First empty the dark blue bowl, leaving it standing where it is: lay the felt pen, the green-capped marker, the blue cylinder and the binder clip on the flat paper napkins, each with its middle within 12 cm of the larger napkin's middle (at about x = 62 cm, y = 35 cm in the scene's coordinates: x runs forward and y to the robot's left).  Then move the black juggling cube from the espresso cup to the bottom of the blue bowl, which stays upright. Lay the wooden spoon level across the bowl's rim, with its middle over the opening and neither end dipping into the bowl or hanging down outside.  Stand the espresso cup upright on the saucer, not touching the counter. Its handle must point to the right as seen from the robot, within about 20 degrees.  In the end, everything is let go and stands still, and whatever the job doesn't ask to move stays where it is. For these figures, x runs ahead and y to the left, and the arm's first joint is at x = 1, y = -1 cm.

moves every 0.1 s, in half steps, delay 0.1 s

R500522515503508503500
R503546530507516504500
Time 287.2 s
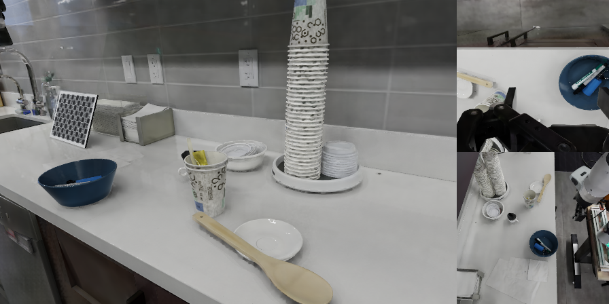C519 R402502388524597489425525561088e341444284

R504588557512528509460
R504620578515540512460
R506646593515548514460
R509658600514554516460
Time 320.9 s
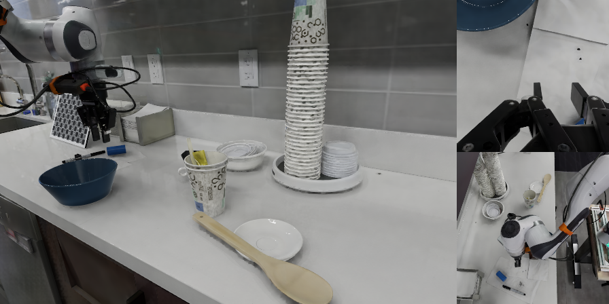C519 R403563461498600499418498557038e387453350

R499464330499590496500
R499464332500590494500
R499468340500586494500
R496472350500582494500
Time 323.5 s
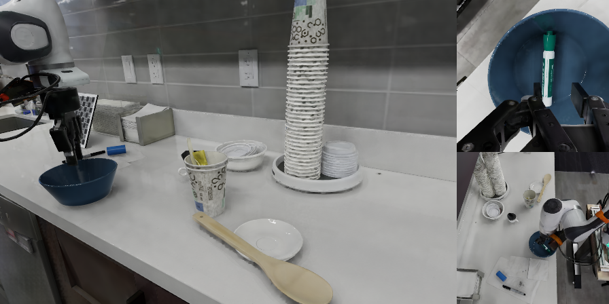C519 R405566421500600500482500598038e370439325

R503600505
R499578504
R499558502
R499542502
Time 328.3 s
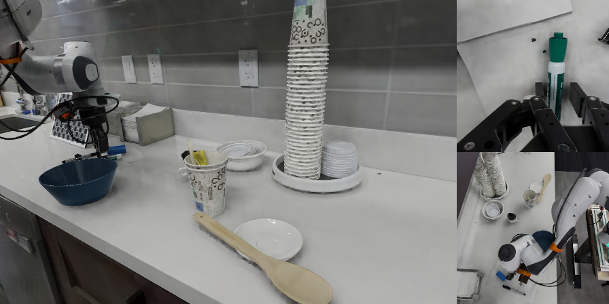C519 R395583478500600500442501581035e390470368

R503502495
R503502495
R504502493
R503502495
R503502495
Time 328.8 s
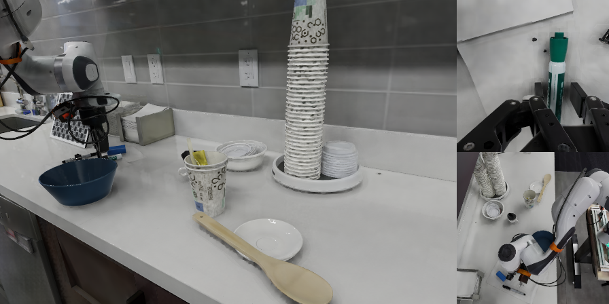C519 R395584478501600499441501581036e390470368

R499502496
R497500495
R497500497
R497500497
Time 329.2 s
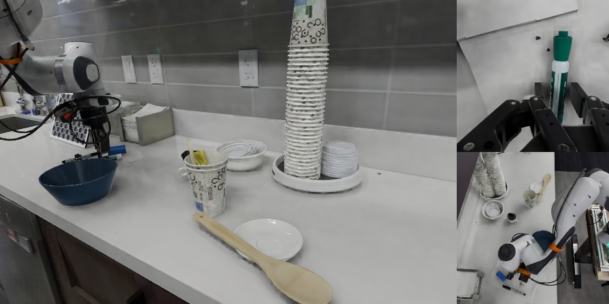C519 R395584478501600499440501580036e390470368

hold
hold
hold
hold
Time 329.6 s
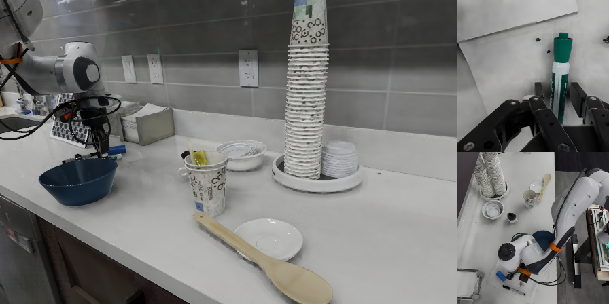C519 R395584478500600499440501580035e390469368

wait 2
R500472500
R500448500
R524412486500486500500
R549388472500474500500
R592398448498454499540
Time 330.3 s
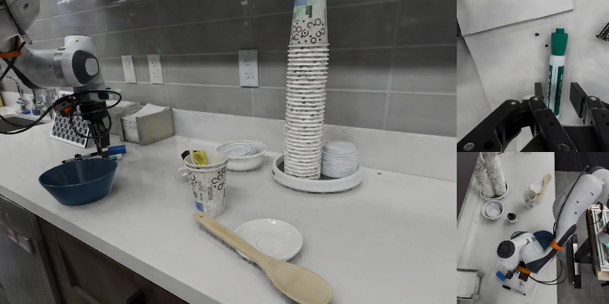C519 R398575478499600501436499577035e391466365

R625418428498440499540
R645444414496430499540
R648460409496424499534
R646466410496422499524
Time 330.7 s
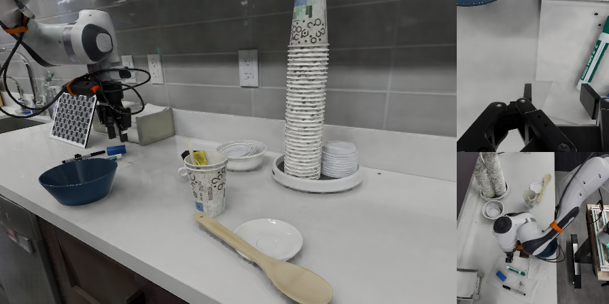C519 R416565470500600501418499557061e395460357

R641464413496420501515
R638462417498420501506
R639458421498420501500
R640458423498420499500
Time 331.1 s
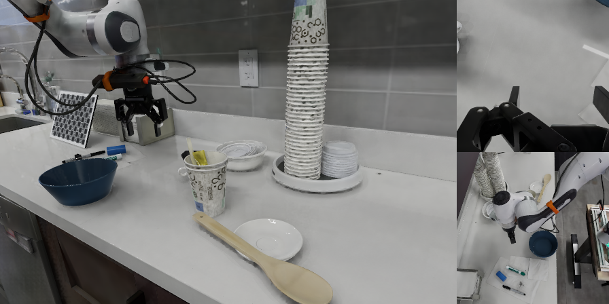C519 R440560457500600500402500520081e401458349

R642456426498420499500
R640460432498422499500
R639464437498424501500
R609490454498440501500
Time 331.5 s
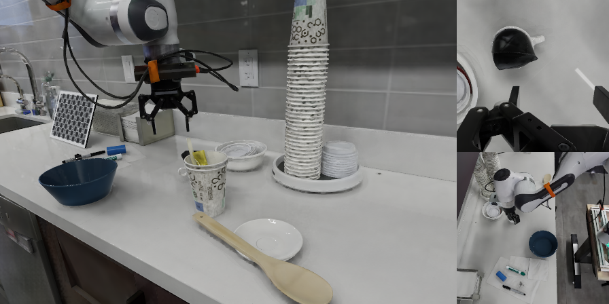C519 R462555444501600500402501480081e406457342

R583516474499454502500
R547524496499472502500
R527522509500484500500
R516510517501492498500
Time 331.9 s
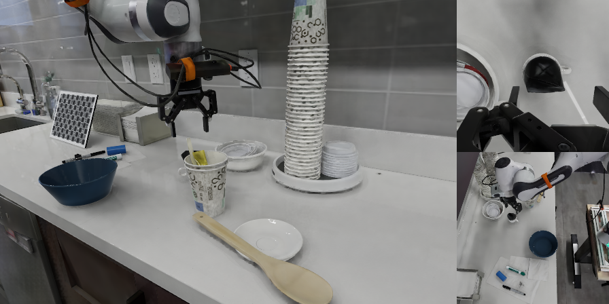C519 R473556437499600500409499459081e410458339

R516502519
R518498517
R521498516
R517500513
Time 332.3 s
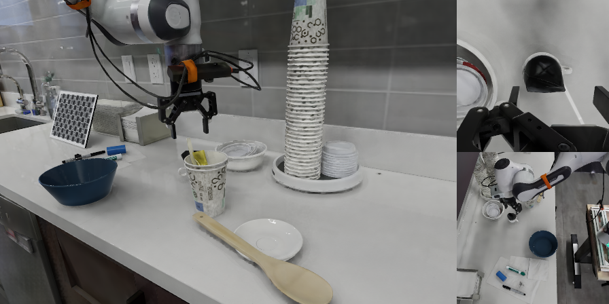C519 R473556438499600500410499456081e411459340

R512504509
R505504503
hold
hold
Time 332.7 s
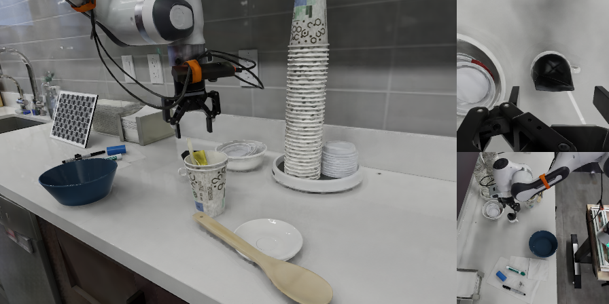C519 R475557440500600501410500456081e412461341

R497498497
R497496497
R497498495
R497498495
R497498495
R499498496
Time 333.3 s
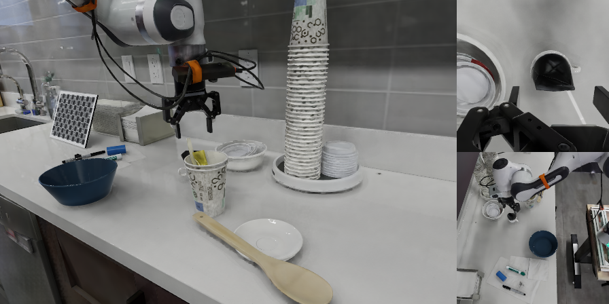C519 R475557440500600501410500456081e412461341

R499498498
hold
hold
hold
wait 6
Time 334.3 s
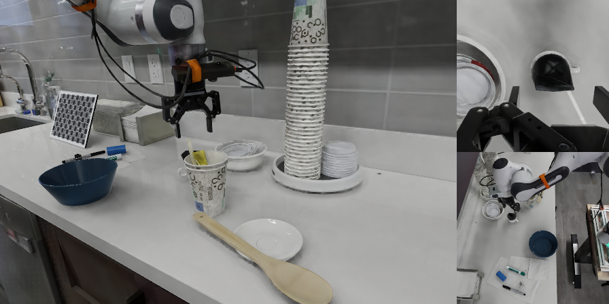C519 R475557439500600500410500456081e412461341

hold
R504526507498490499500
R510550515498482499500
R508574517500476500500
R506592518501474502500
R508584519504480501500
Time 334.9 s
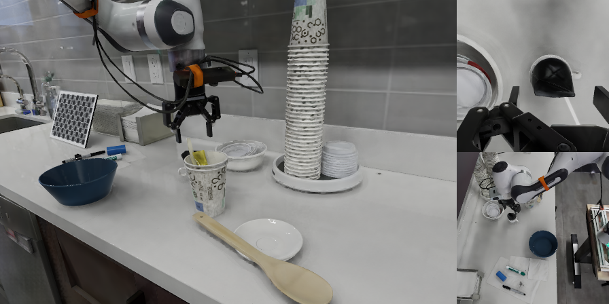C519 R475563439500600498413499450081e414463342

R510570517504486501500
R510552515504490499500
R511540513504492499500
R503526505504494499500
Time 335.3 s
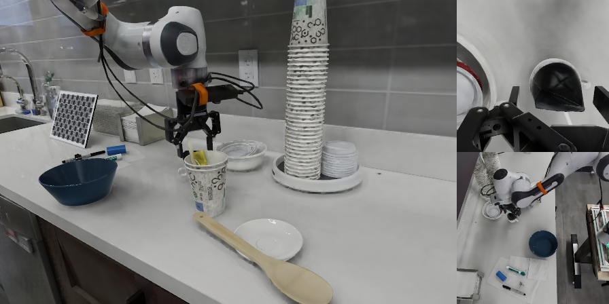C519 R475570440499600498415498447081e416466343

R495518495504494499500
R497512495504494499500
R499508496504494499500
R503504497505496497500
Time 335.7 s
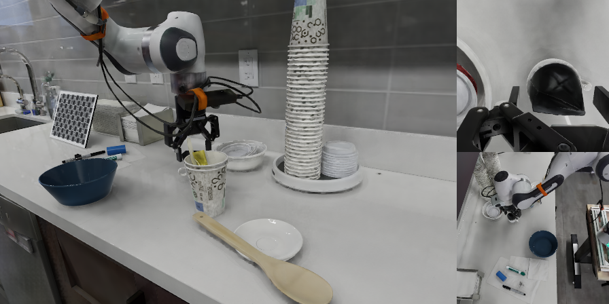C519 R473573440499600498416498447081e417466343

R507502498505496497500
R507502496504496499500
R507502496
R505502497502496499486
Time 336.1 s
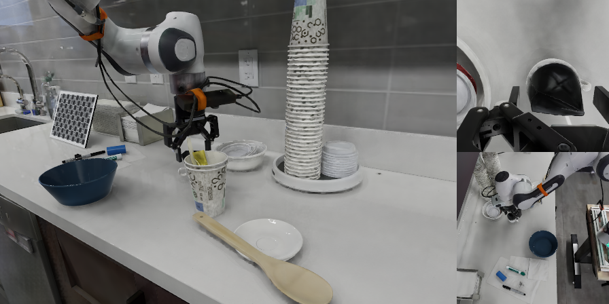C519 R474573439500600499416499446081e416466343

R502498499502498501486
R498494501502498501460
R495490503501500502460
R495488503501500502460
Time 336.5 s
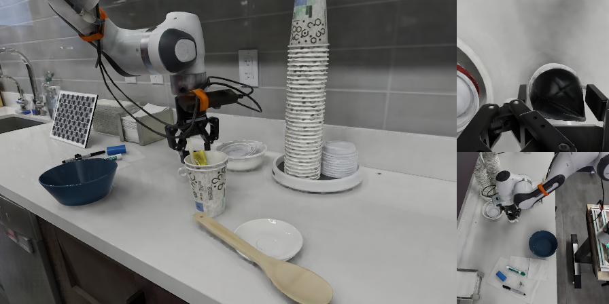C519 R475573439501600499417500445063e416465342

R495486503501500502460
R495482503501500502460
R495476503499500502460
R495460503499500502460
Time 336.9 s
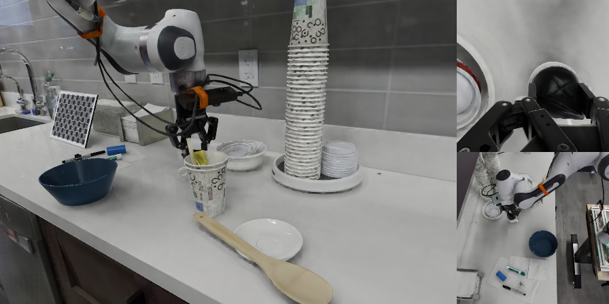C519 R475571439501600500417501445048e415464342

R494448500
R492430500
R492414500
R491416502
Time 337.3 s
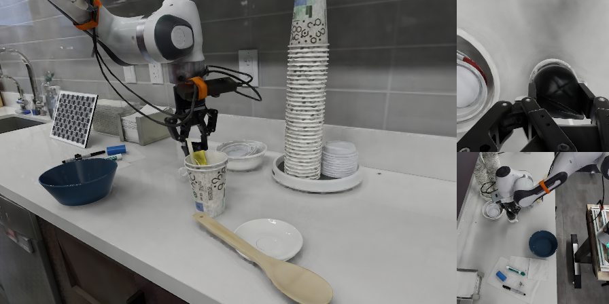C519 R475565439503600500417502445049e413462341

R490422506498500506490
R490448508500500506490
R492470508500500508490
R492488508500500508490
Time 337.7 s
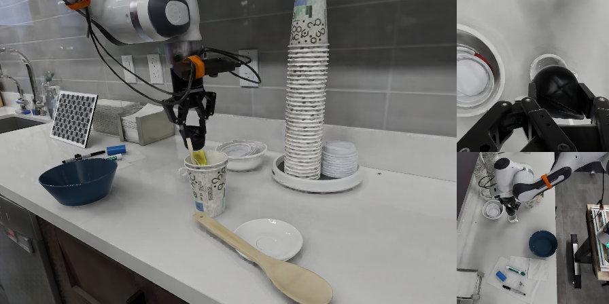C519 R475555438503600500417503445049e410459340

R494494509500500508490
R494496509500500508490
R494496509500500508490
R496496509
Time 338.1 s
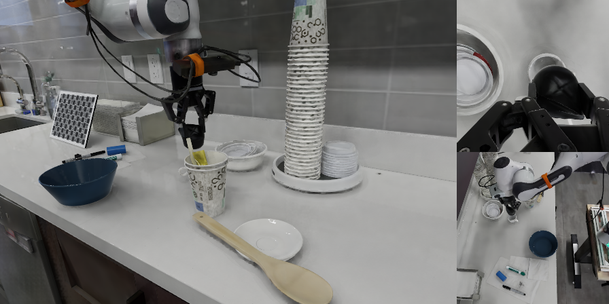C519 R474554438502600500417502445049e410459340

R499498510
R502502509
R502504507
R501504504
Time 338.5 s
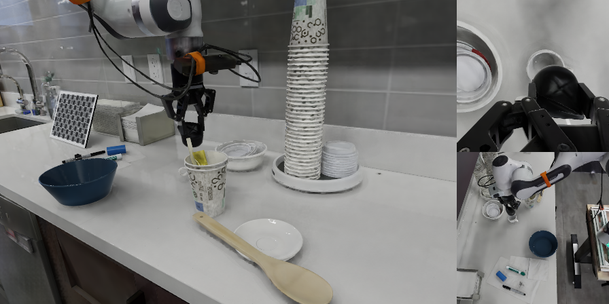C519 R474553439500600500417500445049e411459340

hold
hold
hold
hold
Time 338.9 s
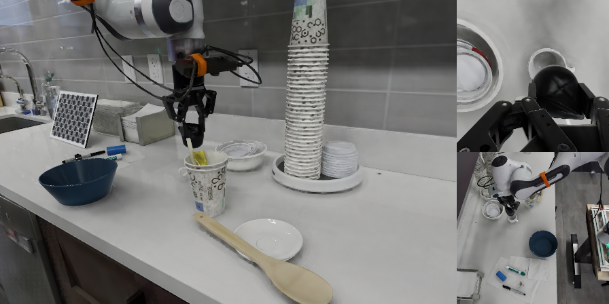C519 R474553440499600500417499445048e412460340

hold
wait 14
R473502493499512498490
R447500488499522498490
R399496482501544498490
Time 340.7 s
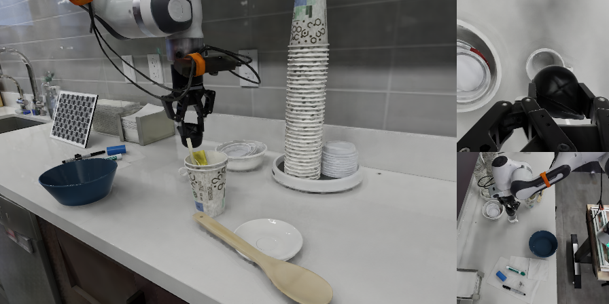C519 R473554439499600499416499446048e410459340

R359492477502560499490
R328488469503572497490
R314486461501578496490
R310486454502582494490
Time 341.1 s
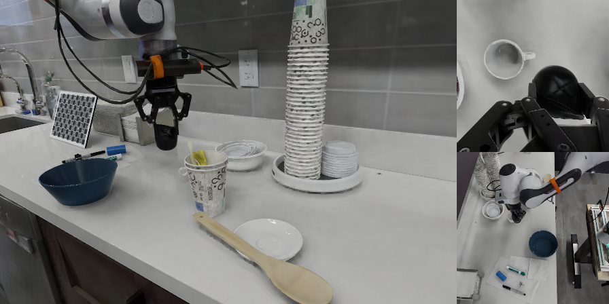C519 R454553437497600499405497470048e400451336

R310488452502584494490
R319496456502582492490
R328504461502580492490
R369536472504564493490
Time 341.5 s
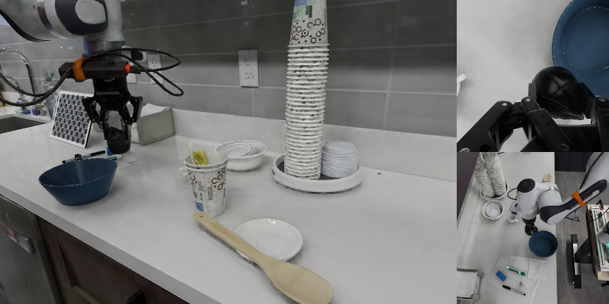C519 R425553431498600498400498509048e383442331

R406566481505550495490
R451588491505532497490
R479600503506518500490
R494586513506510500490
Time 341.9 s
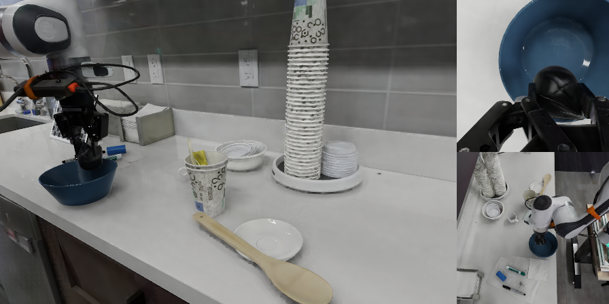C519 R410562426500600497405501531048e375440328

R500572523504506499490
R501554527504504499490
R503540530
R500524531
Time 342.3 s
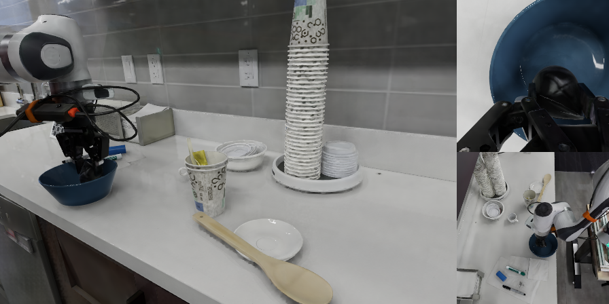C519 R410573424500600497406501533048e379441331

R499512529
R499504529
R499500529
R498498524504502499523
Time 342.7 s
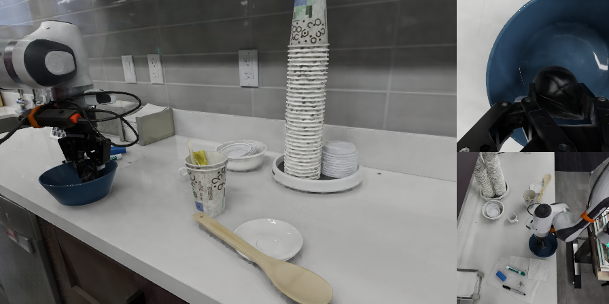C519 R410575424500600498406500534048e381442332

R497498520504502499523
R497498518504502499523
R498498516504502499516
R498498514504502499506
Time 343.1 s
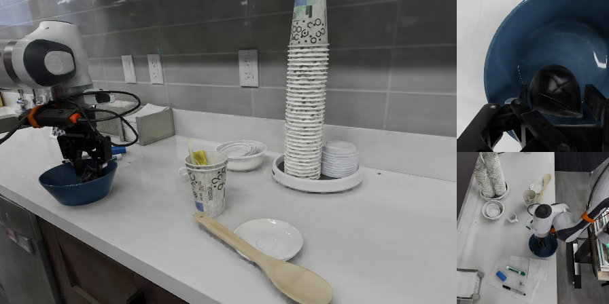C519 R410575425500600498406500534068e381442332

R497500512
R497500512
R497500512
R497500510
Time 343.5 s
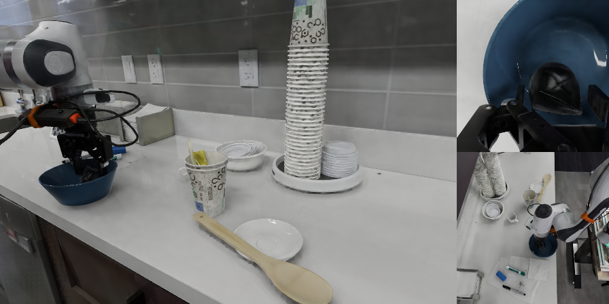C519 R410575426500600499406500534071e381442332

R498500506
hold
hold
hold
